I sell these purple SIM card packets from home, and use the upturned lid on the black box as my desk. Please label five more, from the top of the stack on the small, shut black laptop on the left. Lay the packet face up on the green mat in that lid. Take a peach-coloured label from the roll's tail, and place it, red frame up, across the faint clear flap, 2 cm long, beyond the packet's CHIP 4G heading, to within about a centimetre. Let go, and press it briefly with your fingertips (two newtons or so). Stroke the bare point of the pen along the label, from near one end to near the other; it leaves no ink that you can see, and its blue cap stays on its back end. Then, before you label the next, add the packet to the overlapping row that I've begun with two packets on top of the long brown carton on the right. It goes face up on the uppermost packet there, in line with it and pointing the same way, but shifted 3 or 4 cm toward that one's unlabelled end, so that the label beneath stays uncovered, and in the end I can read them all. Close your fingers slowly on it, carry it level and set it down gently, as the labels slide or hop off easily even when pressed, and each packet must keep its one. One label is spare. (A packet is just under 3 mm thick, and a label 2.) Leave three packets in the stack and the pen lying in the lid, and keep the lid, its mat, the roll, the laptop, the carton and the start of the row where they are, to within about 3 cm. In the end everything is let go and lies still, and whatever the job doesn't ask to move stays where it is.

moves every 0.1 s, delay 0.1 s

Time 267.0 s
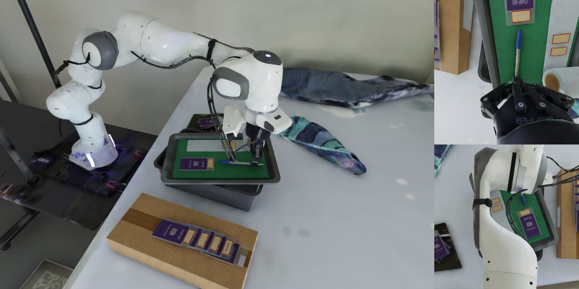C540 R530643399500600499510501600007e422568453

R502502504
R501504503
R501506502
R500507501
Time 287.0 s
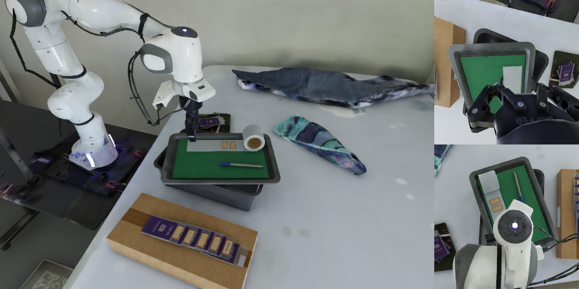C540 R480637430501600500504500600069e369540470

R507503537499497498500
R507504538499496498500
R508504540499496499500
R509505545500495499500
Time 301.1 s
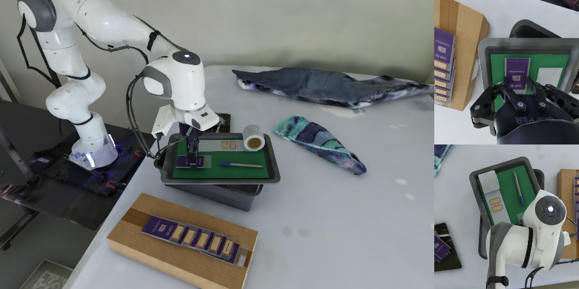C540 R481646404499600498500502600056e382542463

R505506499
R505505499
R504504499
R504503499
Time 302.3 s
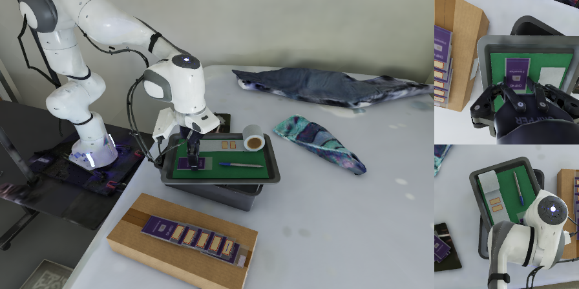C540 R482647404501600500500500600056e383542463

R500495499500500501515
R500490499500500500507
R499481499
R498474499
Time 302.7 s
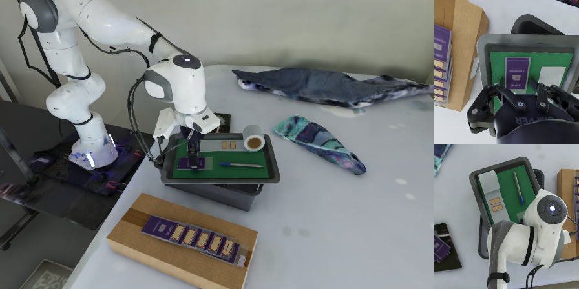C540 R483647404500600499499501600071e384543463

R505473509
R512474520
R520479530
R525483536502501503500
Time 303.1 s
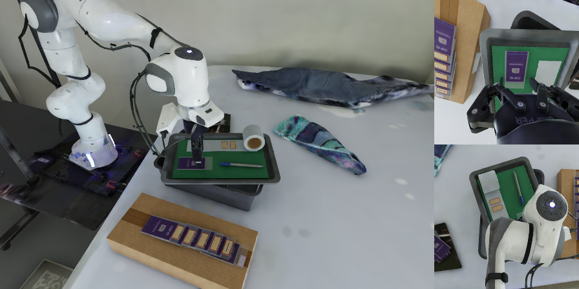C540 R487642405503600499498501600071e384543463

R526487536501502503500
R528492534501503504482
R530495533501503504482
R529496531501503504485
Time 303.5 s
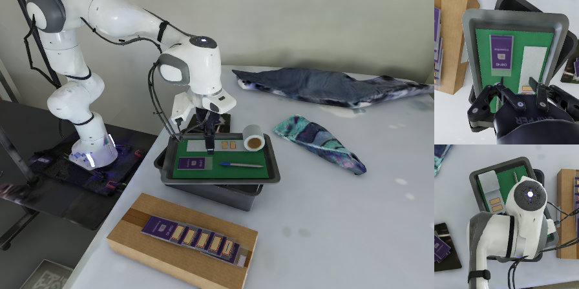C540 R496639416503600499497501600063e387543465

R528496529501503503495
R525495526500504503500
R519495520500504503500
R509499512500503504500
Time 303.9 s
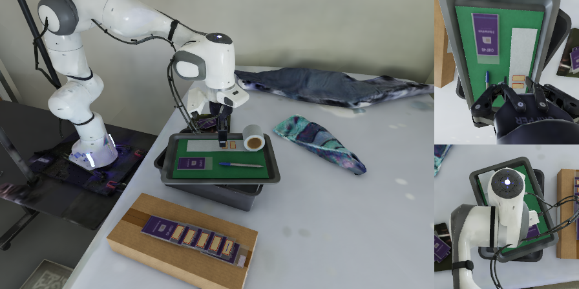C540 R505639424503600500496501600052e392545465

R502504505501503504500
R497506501501503503500
R496505500501503503500
R496503499500503502500
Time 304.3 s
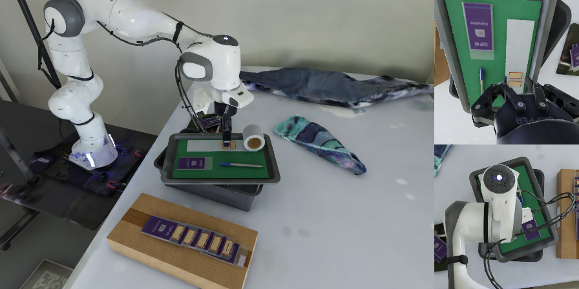C540 R508642427502600500497500600052e396546465

R496501499500503502500
R497499499500503501500
R497499499500503501500
R497498499500503501500
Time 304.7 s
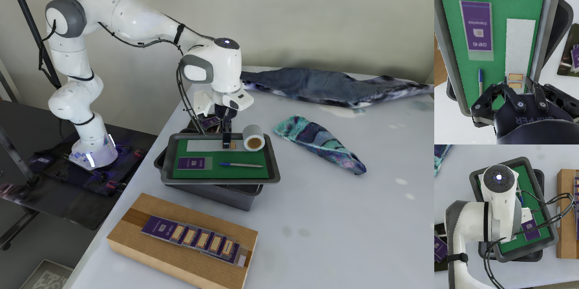C540 R508644427501600500497500600052e396547465

R497498499500503501500
R497497499500503501500
R497497499500503500500
R497497499500503500500
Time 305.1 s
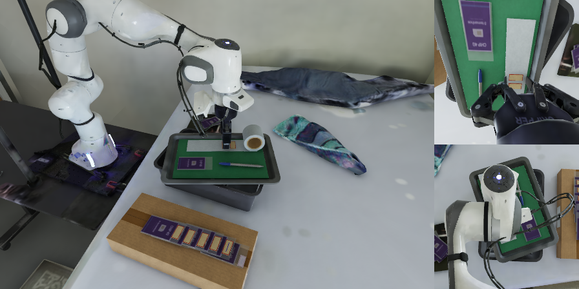C540 R508644427500600500497500600052e397547465

R497497499
R498498499
R498498500
R498500501
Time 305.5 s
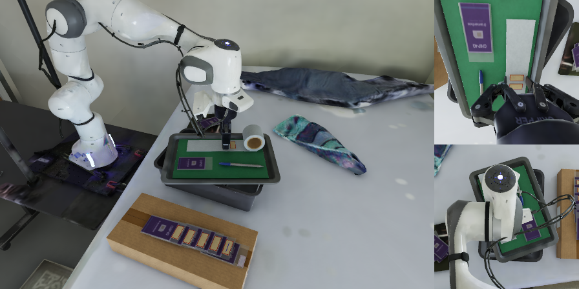C540 R507644426500600500499500600052e397547465

R498502501
R498504501
R498506501
R498508501
R498509501
R499508501
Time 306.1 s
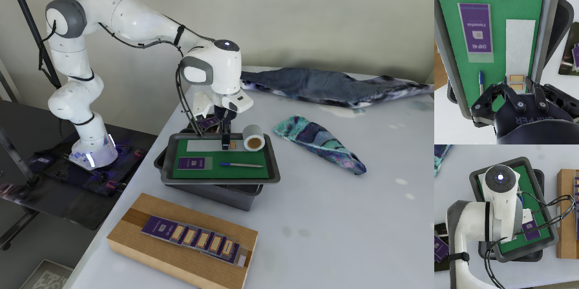C540 R507645426500600501499499600052e397547465

R499506501
R499505501
R499504501
R499504501
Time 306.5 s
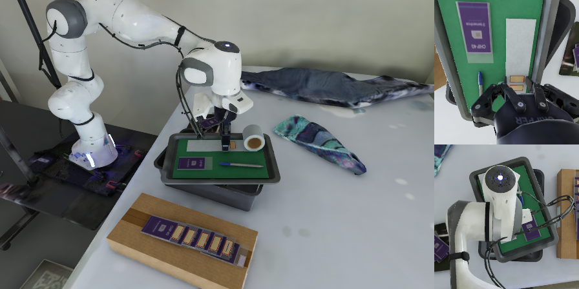C540 R507646427500600501499499600052e397547465

R499503501
R499502500
hold
hold
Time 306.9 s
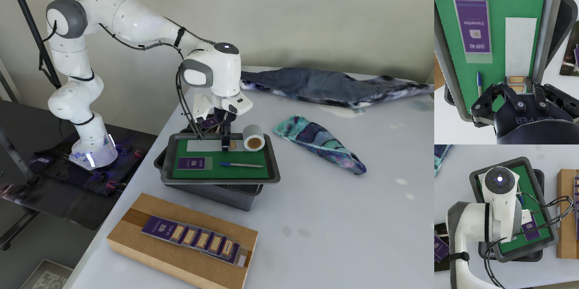C540 R507647427500600500499500600053e397547465

hold
R499499500499500500468
R499499500499500500468
R498500500499500501470
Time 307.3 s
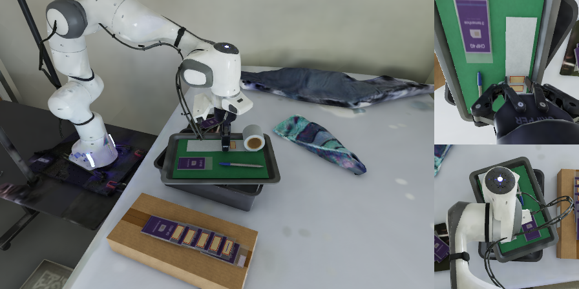C540 R507646427501600500500500600045e397547465

R498501501500500501480
R498501501500500501482
R498501501500500501482
R498496501500500501482
R498492501
R498484501
R497476501
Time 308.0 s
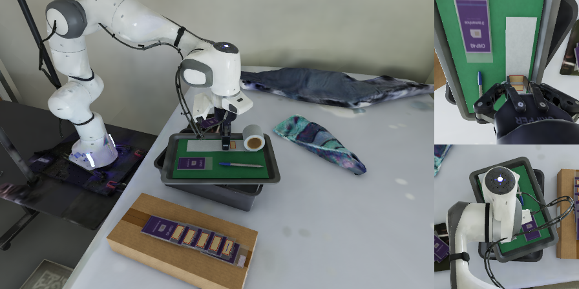C540 R508646427501600500500500600039e397547465

R490473487
R483472474
R484478474
R480484467
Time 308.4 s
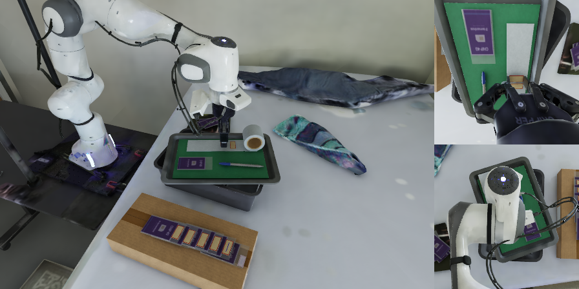C540 R506642426501600500501500600039e395546465

R477488463
R473491459499497502490
R477492466500497502490
R476492468500497502490
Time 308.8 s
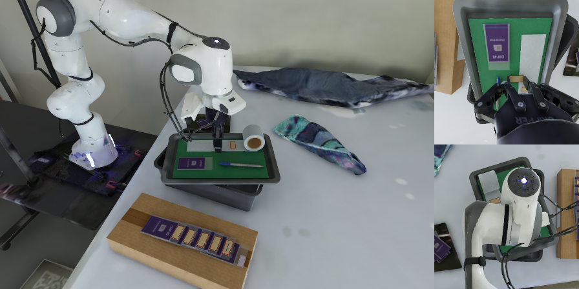C540 R500640414501600500503500600039e392545463

R477493471500497501490
R478493473500497501490
R483498481500497501490
R488503489500497501490
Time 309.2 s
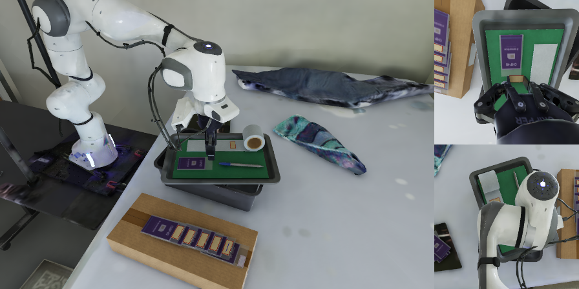C540 R495640406501600500503500600039e391545462

R493505496500497501490
R497505497500497500490
R499503496499497499490
R501502495499497499490
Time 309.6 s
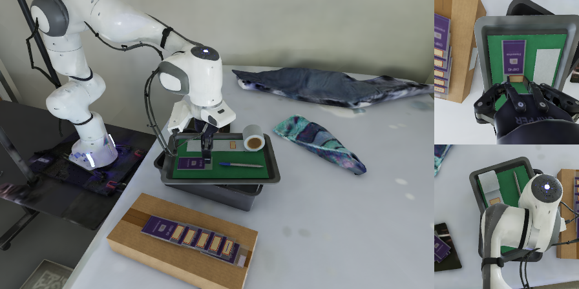C540 R492642405499600501503499600039e391545461

R502501495499497499490
R502500495499497499490
R503499495499497499490
R503499494499497499490
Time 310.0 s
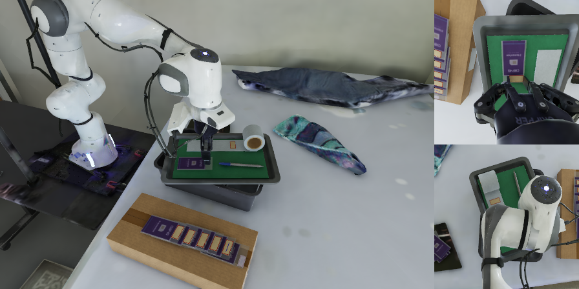C540 R492643405499600501503499600039e391545461

R503499494499497499490
R503499494499497499490
R503499494499497499490
R504499494499497498490
R503499494499497499490
R502500496
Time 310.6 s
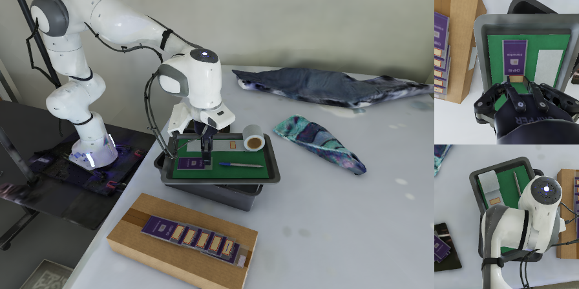C540 R492644405499600500502500600039e391545461

R501503498
R502504499
R502506500
R502506501
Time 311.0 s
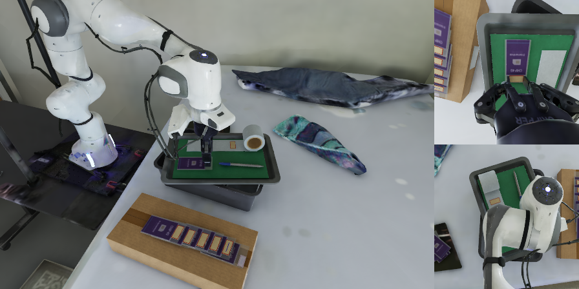C540 R492644404500600500500500600039e391545461

R501506501
R501505501
R500503502
R500502502
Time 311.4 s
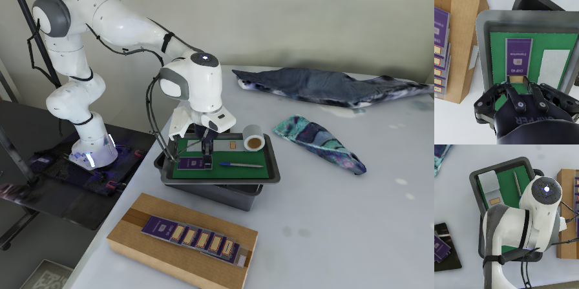C540 R493646403500600500500500600039e392545461

R500501502
R500501502
R500501502
R500501502
R500501502
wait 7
R500500501501501500514
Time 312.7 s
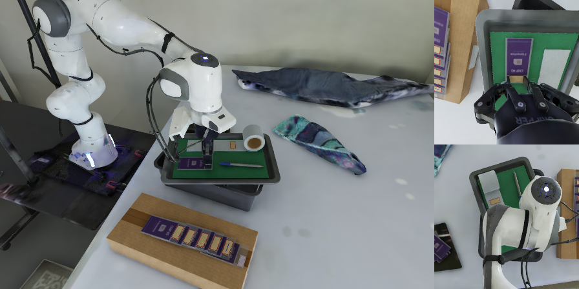C540 R493646403500600499500501600039e392545461

R500499500501501500514
R499495500501501500514
R498489499500501499506
R499485498
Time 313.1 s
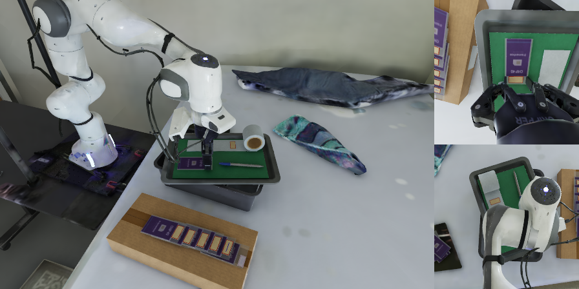C540 R493646404499600500499500600053e392545461

R499483498
R499484498
R498486498
R498489498501501500464
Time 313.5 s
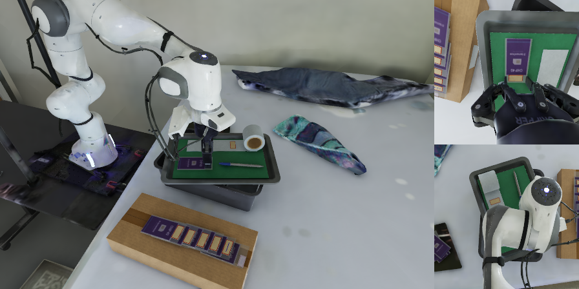C540 R493645404501600499499501600052e391545461

R498491498501501501464
R498492499501501501467
R498492499501501501477
R498493499501501501487
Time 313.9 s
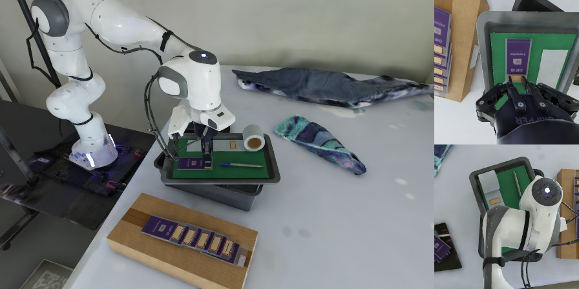C540 R493644403501600499500501600030e391545461

R498493499
R498496499
R498498500
R499501500
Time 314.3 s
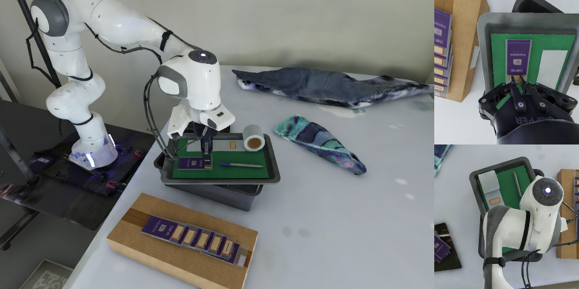C540 R492644403501600499500501600016e391545461

R500504500
R500505500
R500507500
R500507500
R500507500
R501506500
R501505499
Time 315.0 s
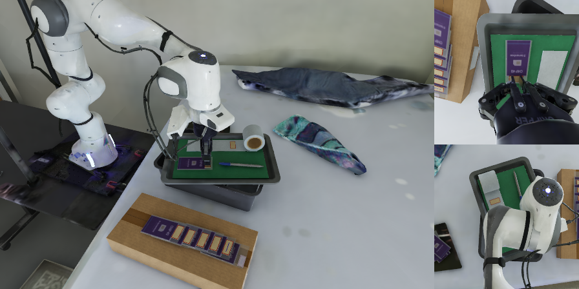C540 R492645403500600500500500600017e391545461

R501505499
R501505499
R501504499
R502503499
R502502499
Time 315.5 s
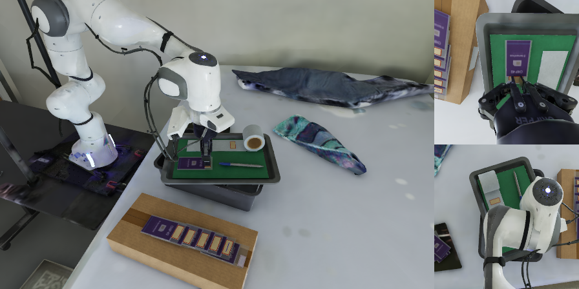C540 R492645403500600500500500600017e391545461

R502502499
R502502499
R502502499
R502502499
R501496499
R500491500
R500483500
R500475500
R514473499
R526474499500502500500
R539479498
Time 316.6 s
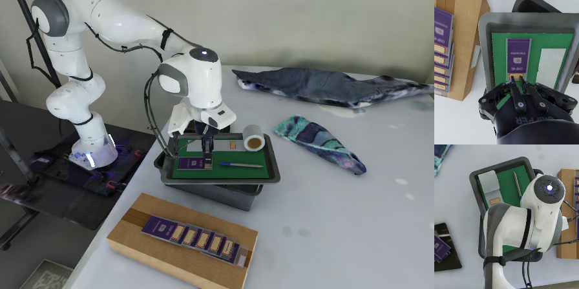C540 R494641403501600500501500600017e392546461

R547486499500503501500
R552491498500503502500
R541494498500503503500
R542494497500503502518
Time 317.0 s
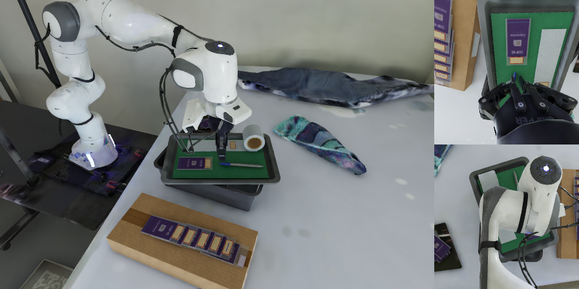C540 R506638402502600500503500600017e400549459

R544494496500503502518
R549492496500503502515
R539492497500503502506
R540493497
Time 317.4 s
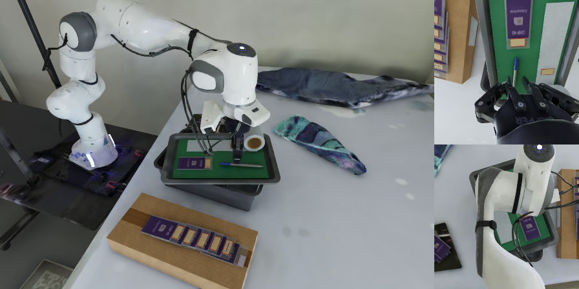C540 R517639401501600500506500600035e410556456

R538494497
R536492497500502501500
R526497498
R516501498
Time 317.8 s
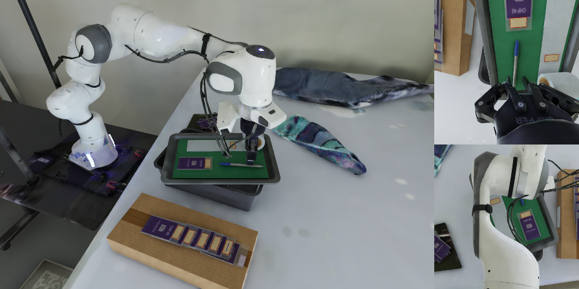C540 R527640401500600500508500600035e418564454

R507502499
R503500500
R502497500
R502494500
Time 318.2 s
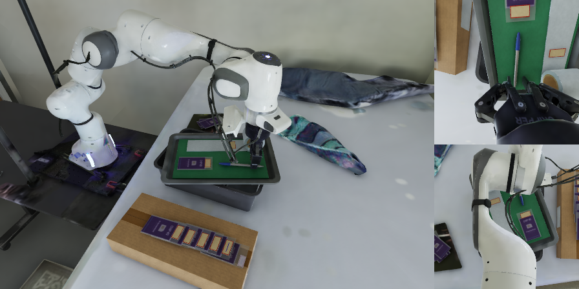C540 R530644400499600500508500600035e422567453

R502493499
R502493499
R502493499
R502493499
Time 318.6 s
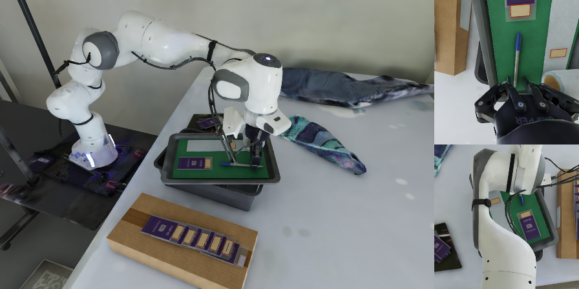C540 R530645401499600500508500600035e422568453

R502492499
R502492499
R503492499
R503492499
R502493499
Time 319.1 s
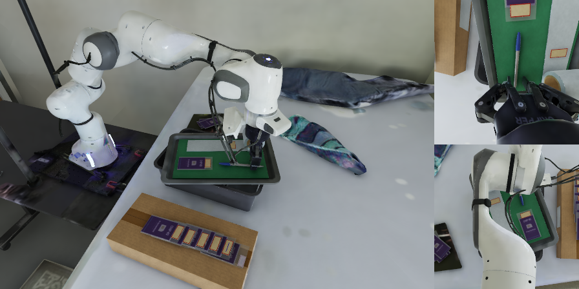C540 R530645400499600500508500600035e422568453

R502495500
R500499500
R500502501
R499505501
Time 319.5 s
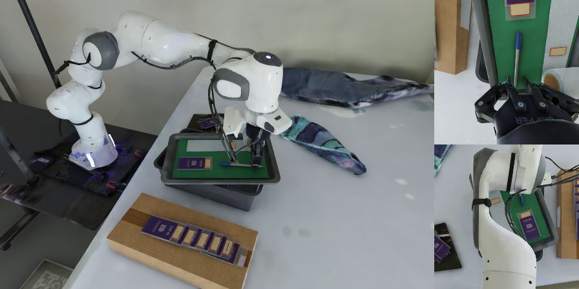C540 R530644400500600500509500600035e422568453

R499506501
R499508500
R499509500
R499509500
R499509501
R498507501
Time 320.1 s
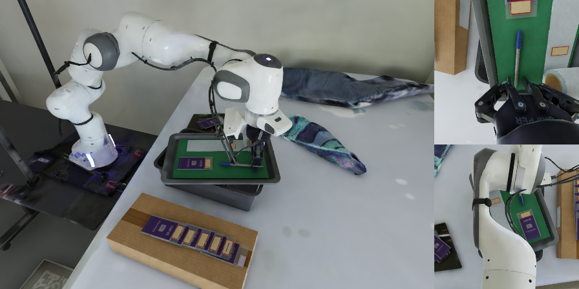C540 R531645400500600500509500600035e422568453

R498506501
R498505501
R498504501
R498504501
R498504501
R498503501
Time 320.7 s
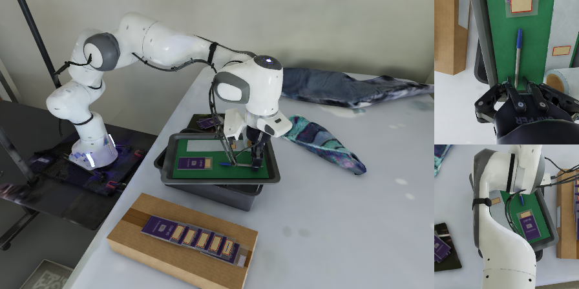C540 R531646400500600500509500600035e422568453

R498502501
R497501501
R497501501
R497501501
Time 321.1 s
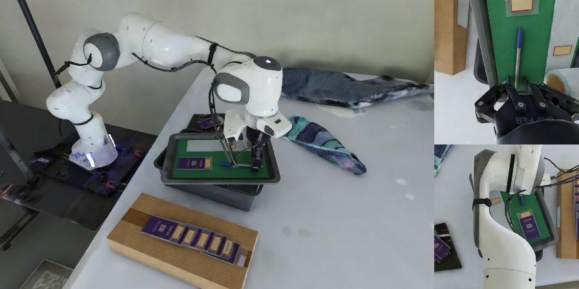C540 R531647400500600500509500600035e422568453

R497501501
R497501501
R497501501
R497501501
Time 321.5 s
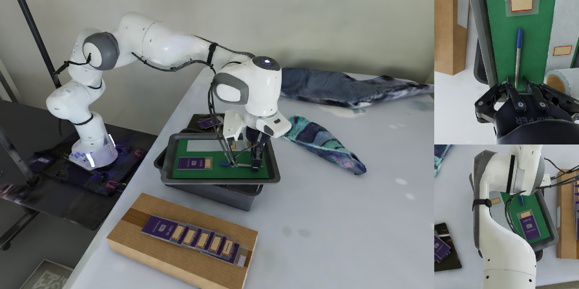C540 R531646400501600500509500600035e422568453

R498501501
R498501501
hold
hold
R499501500500500501466
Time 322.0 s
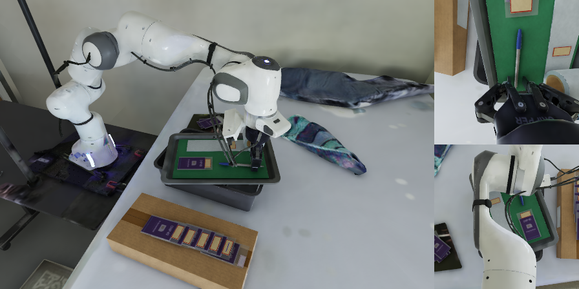C540 R531646400500600500509500600035e422568453

R499501500500500501466
R499501500500500501468
R500501502500499501478
R500501503500499501488
